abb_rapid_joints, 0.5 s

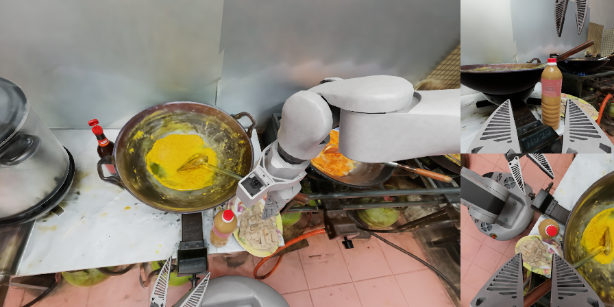R joints 92 -13 -133 -104 63 -24 59, 434 -22 357, 0 0 -100, 87 50 0, 56. L joints 112 16 -8 -121 -12 -24 -25, 330 156 185, 88 -47 -13, -47 -88 0, 104. Camera 239 154 885, 55 -20 -81, -14 -98 14
T_ROB_R: MoveAbsJ [91.6,-13.1,-133.4,-104.2,63.4,-24.2,58.6], vmax, fine, tool0;
T_ROB_R: g_MoveTo 56.2;
T_ROB_L: MoveAbsJ [111.9,15.5,-7.7,-121.1,-12.4,-23.7,-24.8], vmax, fine, tool0;
T_ROB_L: g_MoveTo 104.4;

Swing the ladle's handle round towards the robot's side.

T_ROB_R: MoveAbsJ [95.3,-32.5,-138.7,-113.3,32.2,10.4,58.6], vmax, fine, tool0;
T_ROB_R: g_MoveTo 57.5;
T_ROB_L: MoveAbsJ [128.5,10.9,-16.2,-138.0,-16.0,-13.0,-16.4], vmax, fine, tool0;
T_ROB_L: g_MoveTo 104.9;
